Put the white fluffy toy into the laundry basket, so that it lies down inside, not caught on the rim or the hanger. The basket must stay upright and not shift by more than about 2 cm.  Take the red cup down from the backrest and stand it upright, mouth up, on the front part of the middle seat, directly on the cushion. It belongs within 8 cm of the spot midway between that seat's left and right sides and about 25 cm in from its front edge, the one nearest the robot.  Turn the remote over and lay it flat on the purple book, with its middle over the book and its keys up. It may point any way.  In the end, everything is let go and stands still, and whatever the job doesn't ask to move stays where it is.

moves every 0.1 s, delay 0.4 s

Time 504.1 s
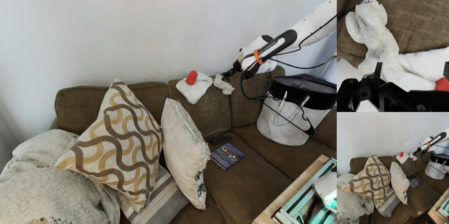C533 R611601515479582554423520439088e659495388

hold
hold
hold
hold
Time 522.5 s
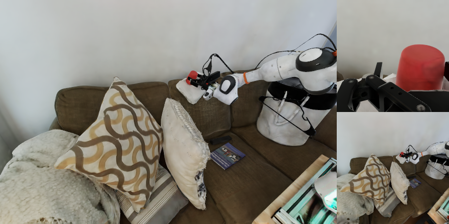C533 R553605532430485570572492569088e662550415

R504512505
R504512504
R503510503
R502507502
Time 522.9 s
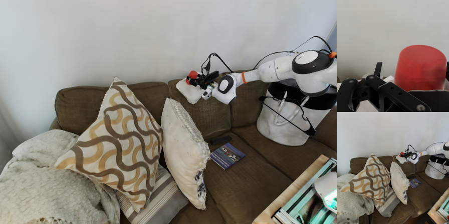C533 R552606534431484571572493569088e659553414

R500503501
hold
hold
hold
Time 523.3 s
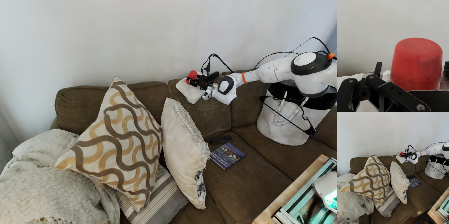C533 R553608535430485570571493570088e659554414

hold
hold
hold
R501500499500500500460
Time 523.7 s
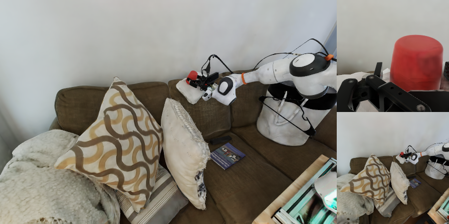C533 R553609536430485570571493570088e658555414

R501500499500500500460
R501499499500500500460
R501500499500500500460
R501500499500500500460
R501499499500500500460
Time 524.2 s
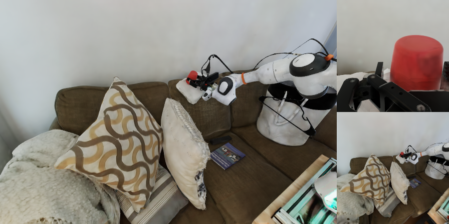C533 R553609536430485570571493570076e658555414

R501499499500500500460
hold
hold
hold
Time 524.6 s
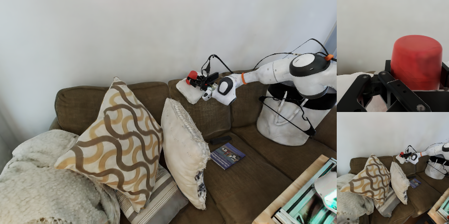C533 R553609536430485570571493570066e658555414

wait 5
R501495498
R502491496
R505484490503500497490
R509477483505499495490
R517477467512497487490
R525479453518495480490
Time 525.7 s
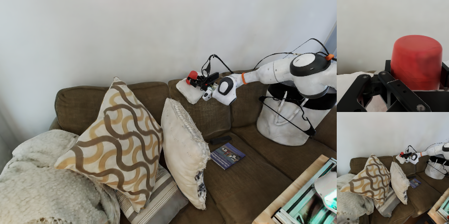C533 R553609535430485570571493570066e659554414

R534490434527491470490
R540500419533487463490
R544508409539483459490
R545511404542480458490e524422471
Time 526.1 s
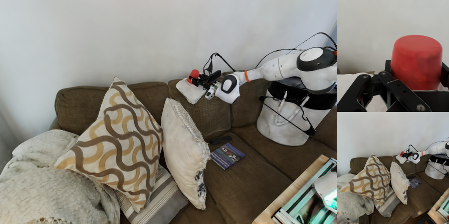C533 R556605531428486568569482570066e665547414

R543512403544478460490e513427469
R540512403545475462490
R536512405546473466490
R533514407547470468490
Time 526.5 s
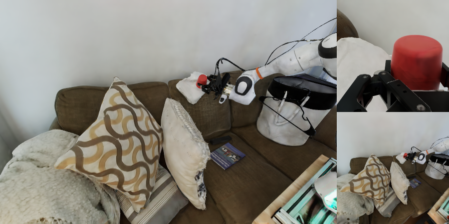C533 R569608512417495556547439564066e678531411

R531519411548468473490
R529523414548466476490
R527528418548464481490e495483489
R526533422548462484490
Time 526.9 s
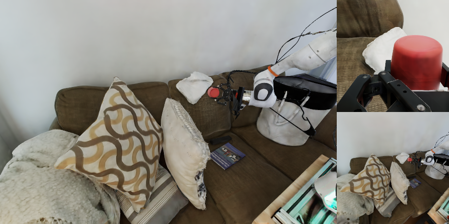C533 R586619482407513533497404529066e683514404

R524538426548460488490
R521543430548458491490
R518549434547457495490
R516555437546456498490
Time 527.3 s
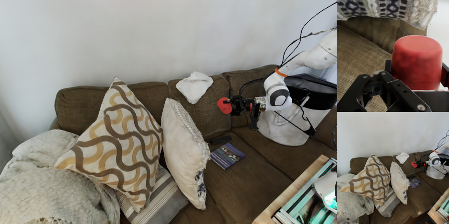C533 R598629460404526513472405486066e684507399

R514562441544455503490
R515569443543455505490
R514575447542455509490
R514579452542455512490
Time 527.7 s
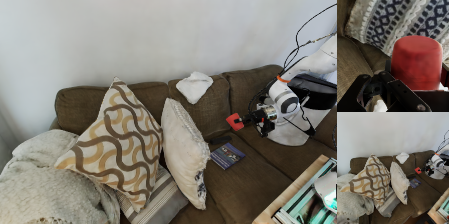C533 R612645435409539487480430431066e685509401

R511580460538457514490
R509581466534461514490
R503578478527469513490e543583511
R496573489521477513490e550587504
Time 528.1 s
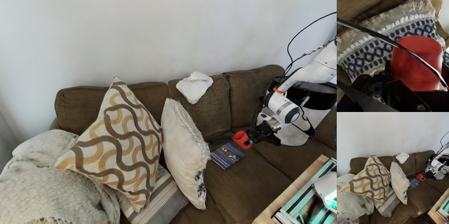C533 R620661417417545468513458410066e687518405

R489563504514488513490
R485557513510495511490
R483548517507497508490e520564496
R481541517506497506490e516556495
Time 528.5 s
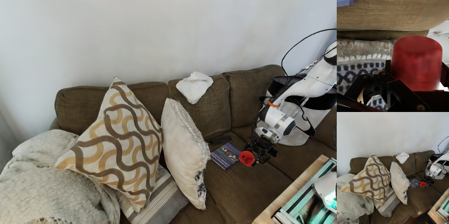C533 R628682401429550450550485415066e692534410

R480532517505498505490
R481526517504500505490
R484520516504500504490e514535491
R484516515504500504490e516531490
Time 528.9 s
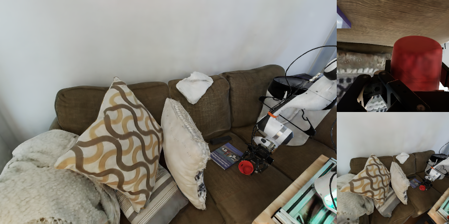C533 R630697399430549448556494418066e701550410

R484511515504500504490
R484508515503501505490
R485507514503500504490
R485506514503500503490
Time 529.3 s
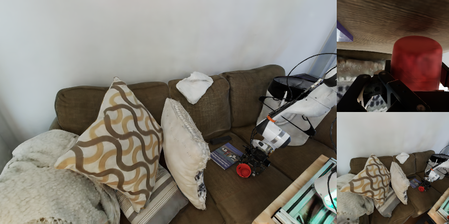C533 R629703400430549448557495418066e705558408

R485506513503499503490
R485506513503499503490
R487506511503499503490
R491506507502500502490
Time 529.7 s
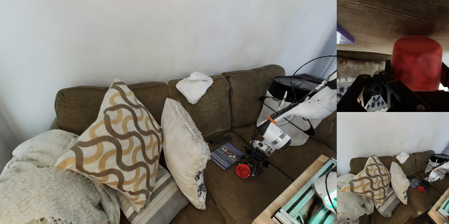C533 R629704400429549449557496418066e708561406

R496504503
R499502501
hold
hold
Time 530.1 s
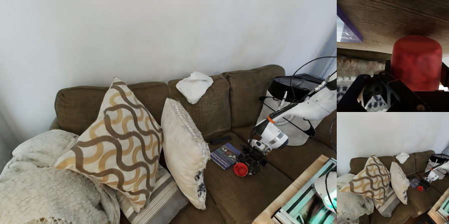C533 R626705403429549449557499418066e708563406

hold
R501503501
R502505501
R504510503e509514493
R507515504e511520491
R512516508
R517517512
R522518516
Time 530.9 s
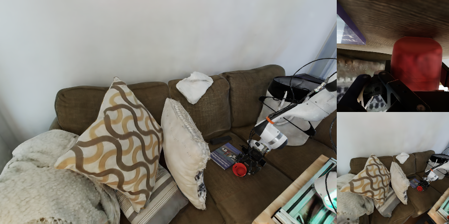C533 R625705403428548450557499418066e708565406

R527519519502501497490e508513492
R532520522503500496490e509512492
R536521525503501495490
R535522523503501495490
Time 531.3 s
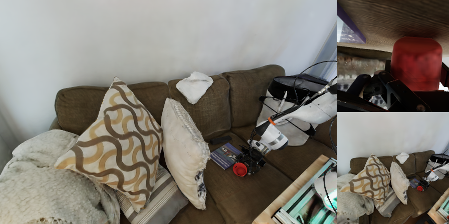C533 R625705403427545449558500418066e711568404

R531521518503501495490
R522519510502500496490
R515516506502499496490
R513515504502499496490
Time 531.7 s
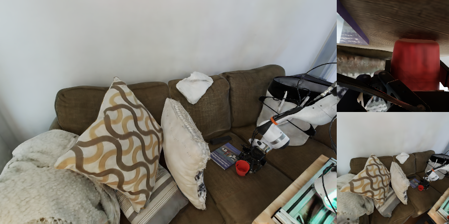C533 R630706407426544449557501418066e714569402

R513515504502499496490e499505500
R513515504502499496490
R513515504502499496490
R513515504502499496490
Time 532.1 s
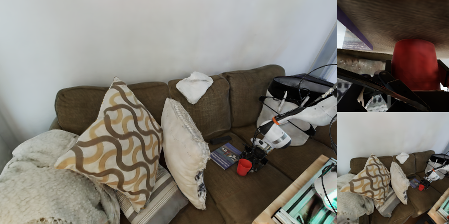C533 R633707410426545450556500417065e715571401

R513515504503499496490
R513515504503499496490
R510512503503499496490
R508509502503499496490
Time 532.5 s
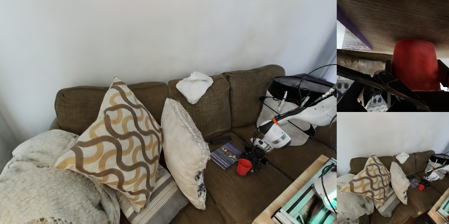C533 R633707410426545449557500418065e715571401

R504504501503499496490
R500500500503500496490
R500500500503500496490
R500500500503500497490
R500500500502500497524e504495499
R500500500502500497524e504495499
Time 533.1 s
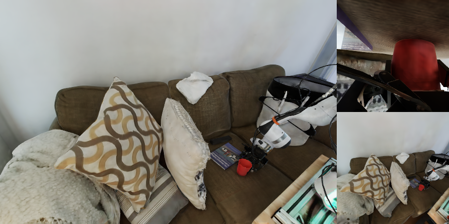C533 R633707410427545449557500418065e715571401

R501500500502500497524
R500498498501500499517
R500495495500500500507
R500495495
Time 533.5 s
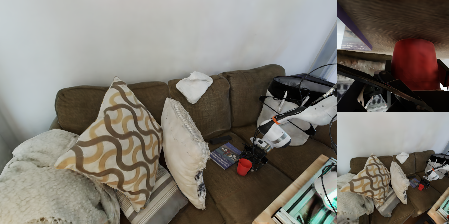C533 R633707410428546449557500418068e715570401

R501495496
R502496498
R502496500
R502497500
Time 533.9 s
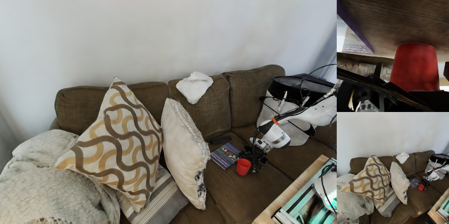C533 R633708411428548450557501418088e716570400

R502498500
hold
hold
hold
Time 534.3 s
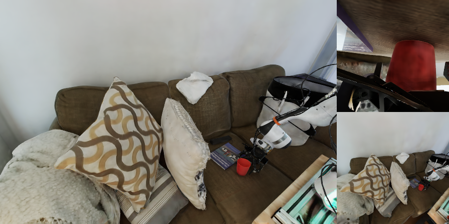C533 R633707410427548451557501418088e717570400

hold
hold
R504498502
R508495505
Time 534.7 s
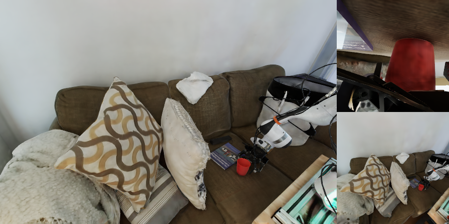C533 R633706410428548450557501418088e717569400

R518488512
R526481518499500499500
R529474526497502494500
R528471534495505489500
R518470541493510481490
R507469546491513474490
R498471549492517469484
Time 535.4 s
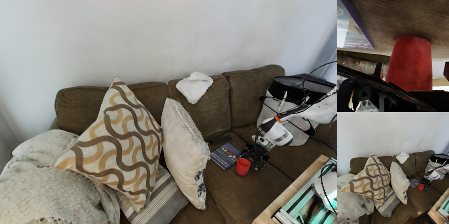C533 R637704414429550451557500418088e717566400

R494474551493519466493
R493477551495522466486
R498481550496524467493
R502485551499526469487
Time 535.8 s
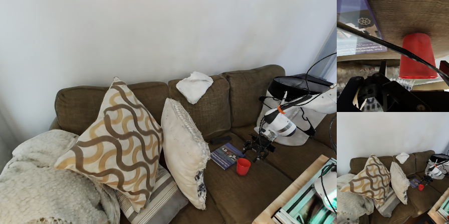C533 R644697427434560455546484412077e715555403

R504489551501528472494
R504493552503530475487
R503497552505531478493
R502502553507531481485
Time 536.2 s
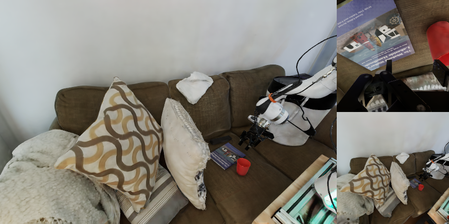C533 R640690443448578465517469407062e701540408

R501505553508532483491
R500510555510532487486
R499513558511532490493e466520508
R499518560513532494487
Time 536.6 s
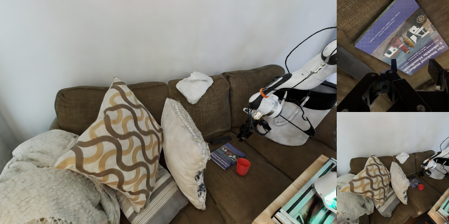C533 R640688460462591481482473405050e686533411

R499525561514532498493
R500531560514531501488
R500535558514530504494
R498532549512524505492
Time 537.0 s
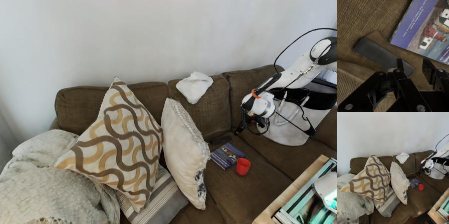C533 R639688475472596502450487414034e675533412

R497528540509519505500
R499522527506512504500
R500516519504508503500
R501512513502505502500
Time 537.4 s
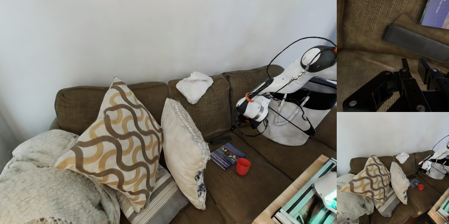C533 R639692490476594523428499431021e672541414

R501509509501504502500
R502508507501504502500
R501509506501503502500
R501509504
